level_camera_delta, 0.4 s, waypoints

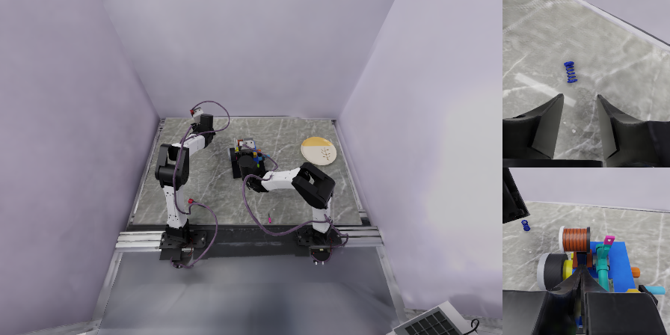R -29 771 581, -16 8 98, 99 1 16, 0. L -249 833 749, -34 50 80, 88 -12 45, 46. Camera 937, 1 85 53, 100 -2 0

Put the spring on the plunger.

L478539522494474512501
